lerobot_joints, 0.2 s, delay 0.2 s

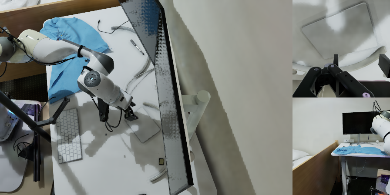R joints -47 58 -73 -80 71 120 -49, 811 -41 101, 43 3 -90, -25 96 -9, 70. Camera 897 -507 1156, -3 46 -89, 100 5 -1
{"j1.pos": -47.4, "j2.pos": 58.4, "j3.pos": -72.8, "j4.pos": -79.9, "j5.pos": 71.5, "j6.pos": 119.7, "j7.pos": -49.2, "grip.pos": 80}

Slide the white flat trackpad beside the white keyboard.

{"j1.pos": -46.6, "j2.pos": 59.2, "j3.pos": -74.1, "j4.pos": -80.1, "j5.pos": 73.9, "j6.pos": 121.4, "j7.pos": -51.7, "grip.pos": 79}
